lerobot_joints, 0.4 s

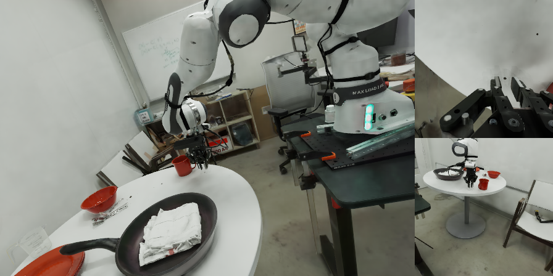R joints 26 62 -43 -103 64 137 45, 588 -167 34, 1 2 -100, 99 -15 0, 24. Camera 351 672 445, 19 -93 -31, -95 -10 -30
{"j1.pos": 25.8, "j2.pos": 62.4, "j3.pos": -43.3, "j4.pos": -102.8, "j5.pos": 64.0, "j6.pos": 136.9, "j7.pos": 45.2, "grip.pos": 28}

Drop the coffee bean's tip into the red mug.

{"j1.pos": 25.2, "j2.pos": 65.6, "j3.pos": -42.6, "j4.pos": -100.2, "j5.pos": 64.4, "j6.pos": 138.0, "j7.pos": 48.1, "grip.pos": 19}
